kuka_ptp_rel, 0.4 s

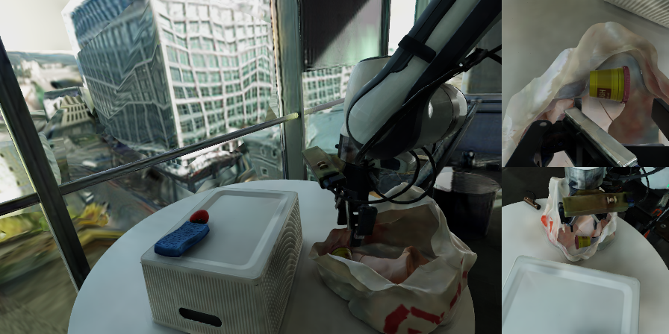R joints 2 3 1 -145 7 155 119, 484 31 150, 8 7 -99, 84 -54 3, 68. Camera 175 449 498, 80 -50 -34, -56 -82 -11

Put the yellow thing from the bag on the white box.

PTP_REL {A1 0.21, A2 6.40, A3 0.19, A4 1.30, A5 1.08, A6 4.77, A7 -0.34}
GRIP(67.8)
